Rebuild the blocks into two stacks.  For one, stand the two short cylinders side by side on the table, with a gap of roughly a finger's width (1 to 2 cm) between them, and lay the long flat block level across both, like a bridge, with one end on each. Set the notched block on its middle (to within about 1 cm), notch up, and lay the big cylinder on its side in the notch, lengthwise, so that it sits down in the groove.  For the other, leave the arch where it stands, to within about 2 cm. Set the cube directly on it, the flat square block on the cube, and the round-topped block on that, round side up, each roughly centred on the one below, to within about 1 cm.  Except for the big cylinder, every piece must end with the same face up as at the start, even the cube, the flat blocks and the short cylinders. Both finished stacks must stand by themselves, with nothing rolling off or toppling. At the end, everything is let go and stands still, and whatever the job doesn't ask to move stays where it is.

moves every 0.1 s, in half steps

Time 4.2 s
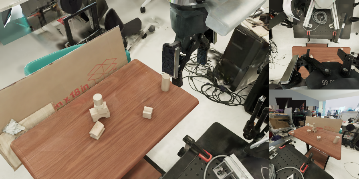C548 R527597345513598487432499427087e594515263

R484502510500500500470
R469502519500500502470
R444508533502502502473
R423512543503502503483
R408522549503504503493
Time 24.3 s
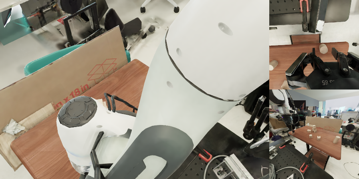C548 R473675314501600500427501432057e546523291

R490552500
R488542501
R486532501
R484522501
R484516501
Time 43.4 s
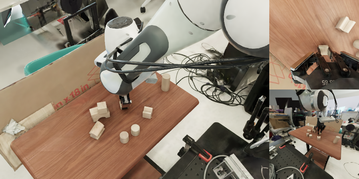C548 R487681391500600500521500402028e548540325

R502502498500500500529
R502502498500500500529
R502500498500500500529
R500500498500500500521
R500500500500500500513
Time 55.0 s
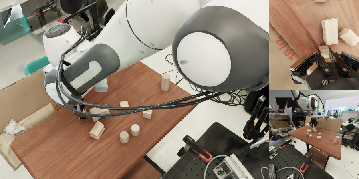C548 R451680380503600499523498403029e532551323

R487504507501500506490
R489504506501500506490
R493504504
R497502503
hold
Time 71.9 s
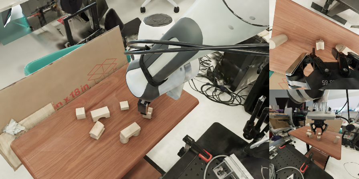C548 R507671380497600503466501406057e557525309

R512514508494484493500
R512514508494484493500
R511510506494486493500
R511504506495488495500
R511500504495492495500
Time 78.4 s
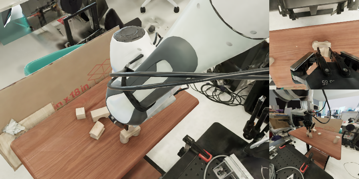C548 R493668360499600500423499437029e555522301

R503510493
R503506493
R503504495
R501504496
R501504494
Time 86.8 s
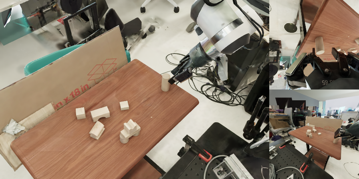C548 R530668413439580502472481406057e572534327

R475542516
R477538517
R485528516
R491518514
R495512513
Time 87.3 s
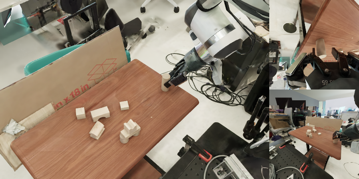C548 R527673413439579502472481406057e571537330

R497506513
R499506513
R498506511
R498506509503502497460
R499506504502500498460
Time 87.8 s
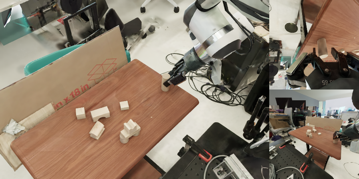C548 R526674415440580504471483406049e571537330

R500504502500500498460
R502502502500500500460
R504500501500500500465
R504500501500500500469
R502500500500500500470
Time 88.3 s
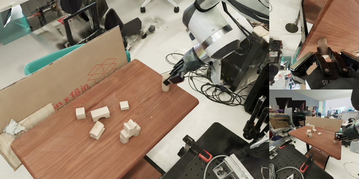C548 R527674415440580504470483406030e570537330

R500500498500500500470
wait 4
R500486498
R500472498
R490456484499502496490
R481440469498504490490
R472436449493508479490
R468438429488512466490
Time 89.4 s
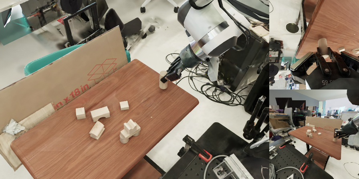C548 R523670414444583505469484406030e568535327

R468444417487514458490
R471450412486516454490
R477458415485518452490
R485462421483520452490
R488468427483522452490
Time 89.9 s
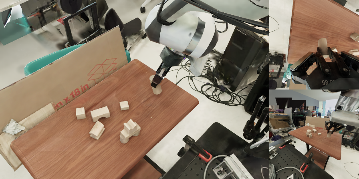C548 R514664402470595500458486410030e560528315

R489470433483522452490
R491472430480522453490
R491474432478522454490
R491472441476522454490
R490472447478522454490
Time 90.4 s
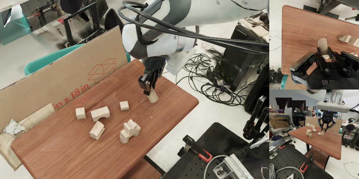C548 R509661391493599491448489416030e555526310

R490474453477522452490
R489480457477520452490
R490488461475520450490
R488490464475520450490
R488492466474520448490
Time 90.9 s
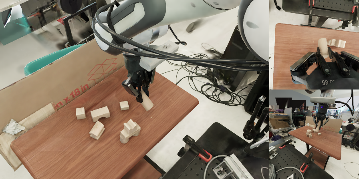C548 R503657378518595473436490424030e547531310

R486492466474520448490
R483492467475520450490
R480492465475518450490
R477492462473518453490
R473492461474518455490
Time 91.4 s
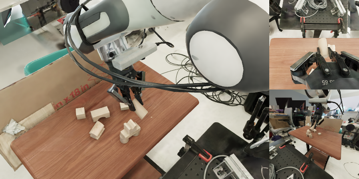C548 R498656368537581455428494430030e536542316

R480494476480516465490
R481498480483514471490
R485496479486514472490
R487494476486514474490
R491492486489512480490
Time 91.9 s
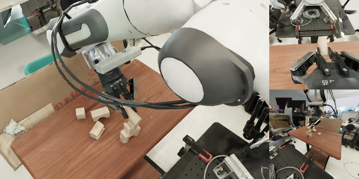C548 R494657362545570444425496434030e529552320

R494498491492512481490
R499500494494512483490
R501502494495512485490
R503502493495510485490
R505502497495510487490
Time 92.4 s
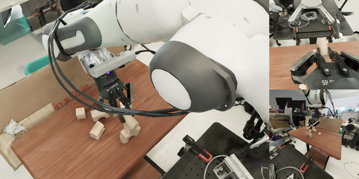C548 R492660360547566441424497436030e526558322

R506504499497508488490
R507502503498508490490
R509496502500508490490
R509492504500508490490
R509492504500510492490
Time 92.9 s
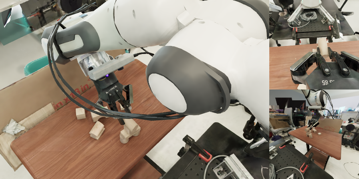C548 R491662360548565441424497436030e526560322

R509492504500510492490
R511492504500510492490
R511492504500508492490
R509492502498506492490
R507492503499504494490
R504494501
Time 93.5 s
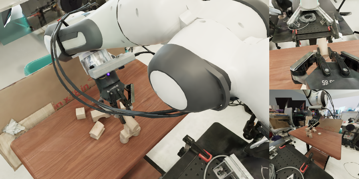C548 R492661360547563438421499439030e526561324

R502496502
hold
hold
hold
R504500501
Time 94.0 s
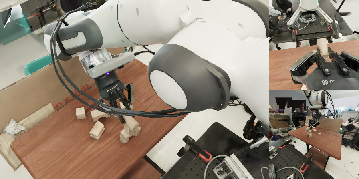C548 R492660360547563438421500439030e526561324

hold
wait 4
R502506500
R502510500
R502510500
R502510500
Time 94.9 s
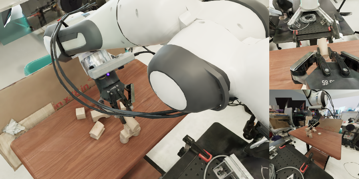C548 R493661360548562438421500439030e526562324

R500506500500500502528
R500504502500500502528
R498504502500500502528
R498504502500500502520
R498504502500500502511
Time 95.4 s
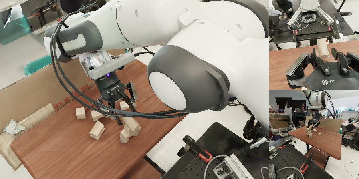C548 R493661360548562438421500439056e526562324

R498504502
R498504502
R498504502
R498504502
R498504502
R498504502
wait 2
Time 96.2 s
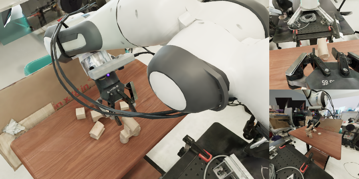C548 R492662360548562438421500439057e526562324

R497488505
R493474508
R485454514503496503500
R477434517505490505500
R464434522512478510500
R454440522517468513500
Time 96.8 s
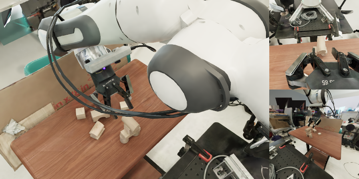C548 R488657364548568444425499434057e526561323

R447460522520462516500
R443480521521458520500
R447496522521458522500
R453506520519458522500
R461510517518458525500
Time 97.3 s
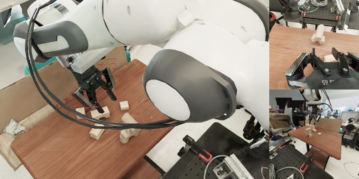C548 R476656370549581467444500417057e523557317

R466510514516458525500
R471510508514458528500
R473508506512458528500
R476508503510458528500
R476510501510458528500
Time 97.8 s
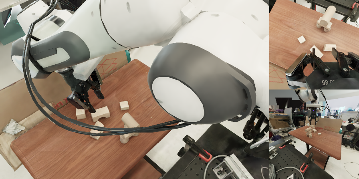C548 R466661375539591486467500406057e524552314

R475512499508458529500
R475512499506456529500
R475514499504456530500
R473516500502458530500
R474518502501458531500
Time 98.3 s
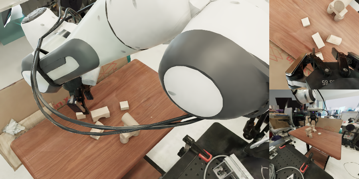C548 R458667378522597499493500400057e527547312

R474518504501460531500
R484508499499472523500
R485506497498476519500
R485502495497480515500
R482502494497482515500
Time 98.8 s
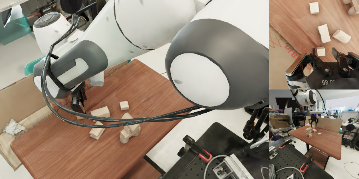C548 R453671381510600502511501401057e529547315

R484504493495486513500
R486506493495488513500
R486508493494490511500
R484510493494490511500
R482512494496492509500
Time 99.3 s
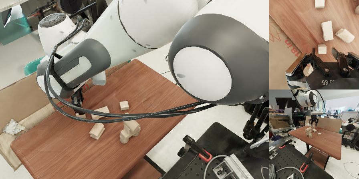C548 R451672381504600502519501402057e530547316

R484512493496494509500
R486508493495496507500
R490504492495498507500
R492500493495500505500
R492498493497500505500
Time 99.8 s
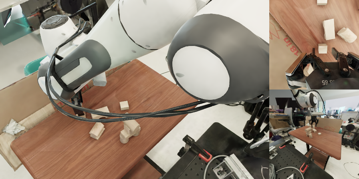C548 R450673381502600501522501402057e530548317

R492498493
R494498493
R497500495
hold
hold
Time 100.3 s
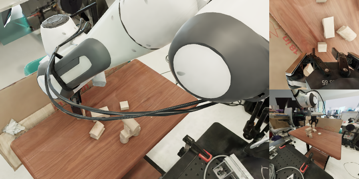C548 R449673381500600500521500402057e530548317

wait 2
R502510500
R502522500
R502532500
R500538502
R500538502
R499536504
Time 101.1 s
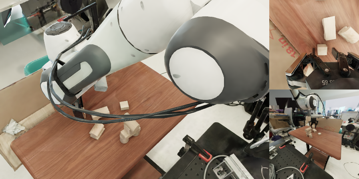C548 R449679380500600500521500402057e529550318

R497524505
R497512505
R495504505
R495500507
R495498507
R495498507
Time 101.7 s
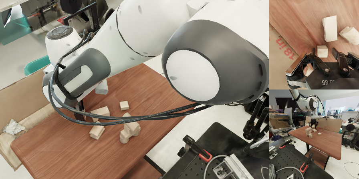C548 R450681380500600500521500402057e529551319

R495498507500500500460
R497500507500500500460
R497500505500500500460
R498502502500500498460
R498502500500500498465
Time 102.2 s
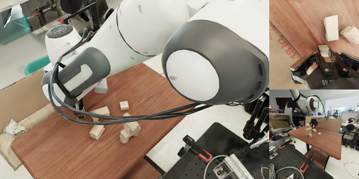C548 R449680381500600500521500402029e529551319

R500504500500500498470
R502504498500500498470
R503504497500500498470
R503504497
R503504497
R503502497
R503502497
R503490497
R503476497
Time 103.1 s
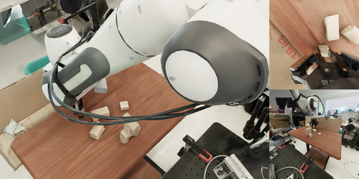C548 R449680381500600500521500402029e529551319

R503454497
R503432497
R510402498500494500490
R520380496500488500490
R546384494500484500490
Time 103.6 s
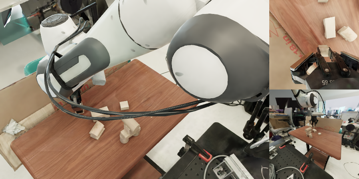C548 R449671382501600500524499403029e531548318

R572396491500480502490
R592444488500480502490
R597480483500482502490
R578498481500486502490
R557510481503488503490
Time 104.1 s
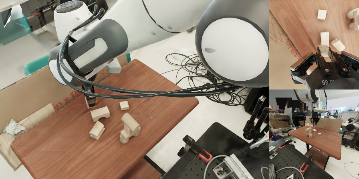C548 R461666382503600498534497406029e538540316

R542512485505490505490
R534510488505492505490
R527498492505494505490
R521496495506496507490
R516494499506496507490
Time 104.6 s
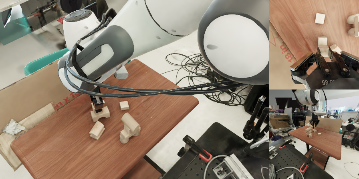C548 R465671380503600497537496407029e538540317

R514496497506496507490
R512498497505496505490
R510500498507496505490
R506504501508498507490
R504502501508498507490
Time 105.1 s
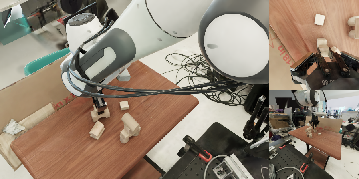C548 R466673380503600498538497408029e539540317

R504500501506498507490
R504498501505498505490
R504498501505498505490
R504498501505498505490
R504498501505498505490
R506498499
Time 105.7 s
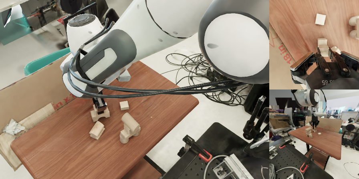C548 R466673380502600498539498408029e539540317

R506496499
R506496499
R506496499503500503528
R506496499503500503528
R506496499503500503528
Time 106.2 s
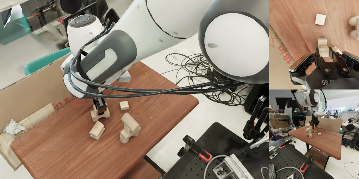C548 R466674380502600499539498408041e539540317

R504494499503500503521
R502490500502500502512
R502486500
R502486500
R502490500
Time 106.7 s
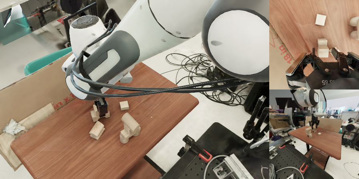C548 R466673380500600500539500408057e539539317

R502494498
hold
hold
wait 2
R500490500
R500476500
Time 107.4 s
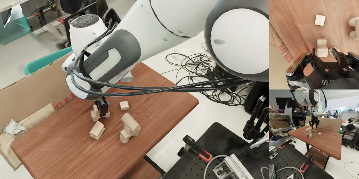C548 R467672380500600500539500408057e540539316

R517472511
R534470517500504500500
R559486526498510498500
R577502532498516498500
R562508523498512498500
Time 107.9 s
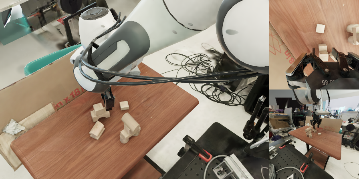C548 R474670384501600501534500406057e543536316

R556516523498514500500
R543518519498514502500
R532516517501514504500
R528516516501514504500
R522516516501514504500
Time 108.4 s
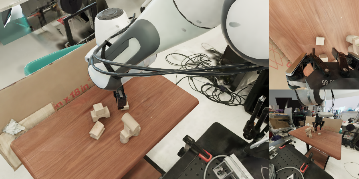C548 R482673388502600500529500404057e546536318

R517514513501514504500
R513514514501512504500
R506510509501510504500
R504512509499510504500
R504512509499510504500
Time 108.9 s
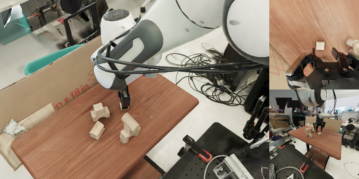C548 R486674389502600500525500403057e546536319

R505514513501510504500
R507516515501508504500
R503516512501508504500
R498514509501506504500
R493512508501506504500
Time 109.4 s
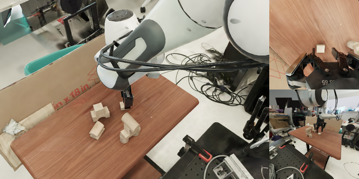C548 R489675390502600500523500403057e547536319

R492512508501506504500
R492510508501506504500
R492510508501506504500
R491510506
R493510506
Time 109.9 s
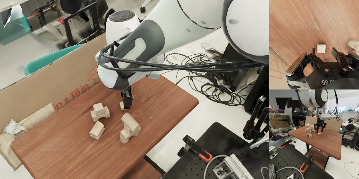C548 R488676390500600500521500402057e547537319

R495506503
R495502503
R495498503
R495498503
R497498503
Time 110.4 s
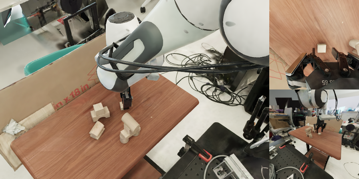C548 R488676391500600501521501402057e546537320

hold
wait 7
R500510500
R500524500
R500532502
R500538502
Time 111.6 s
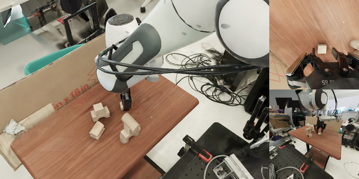C548 R488679390501600500521500402057e545538321

R497528505
R497516507
R495506507
R495500507
R497500507
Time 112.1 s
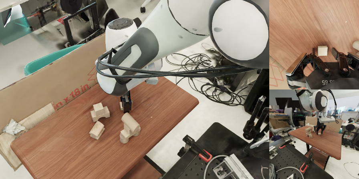C548 R488682390501600499521499402057e544540322

R497500505
R499500504500498502460
R500502502500498502460
R500502500500498502460
R502502500500498500460
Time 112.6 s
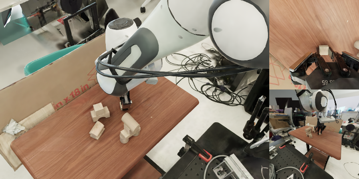C548 R487682391500600500521500402031e544540322

R502500500500498500465
R504500499500498500471
R504500499500498500471
R503500497500498500471
hold
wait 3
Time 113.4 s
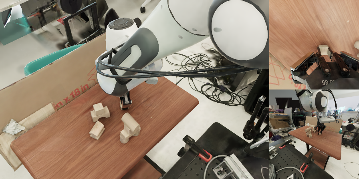C548 R487682391500600500521500402028e544540322

R502488498
R502474498
R499452496
R496432493
R482410483498494500490
